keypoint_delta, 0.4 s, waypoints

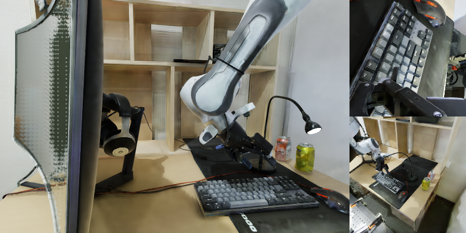R 275 229 494, 69 71 -13, 36 -50 -79, 88. Camera 351, 0 15 99, 100 -1 0

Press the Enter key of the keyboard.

done
